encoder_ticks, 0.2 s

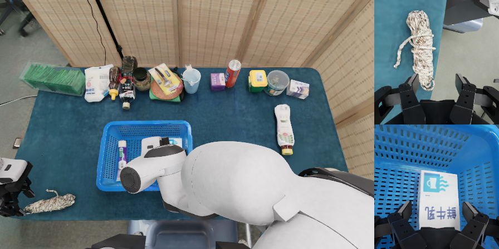R joints 14 25 27 -133 -78 140 52, 427 52 44, 46 -24 -86, 10 -94 31, 80. L joints 32 2 15 -147 18 125 66, 199 534 107, -45 -10 -89, -87 -20 46, 58. Camera 226 -19 850, 38 2 -93, 6 -100 0
2211,2331,2358,539,1158,3641,2640,80,2413,2074,2217,373,2249,3470,2796,58

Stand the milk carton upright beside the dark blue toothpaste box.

2221,2369,2344,564,1142,3637,2652,80,2413,2074,2217,373,2249,3468,2796,58
